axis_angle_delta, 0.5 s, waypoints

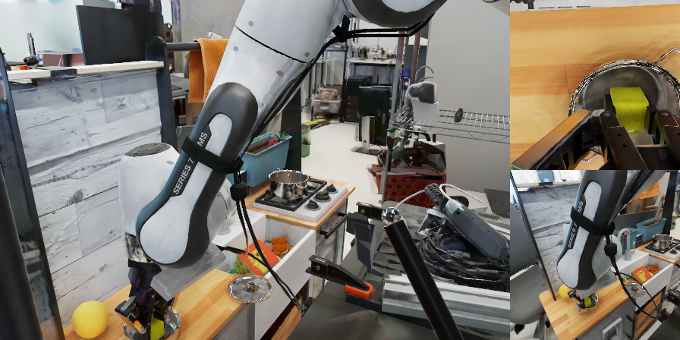R 598 283 129, 7 1 -100, -1 100 1, 30. Camera 119 684 638, 51 -80 -32, -84 -54 0

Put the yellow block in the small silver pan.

position: 0.0 -0.1 0.3; rotation: -0.83 -0.06 0.55 0.1; gripper: 0.4
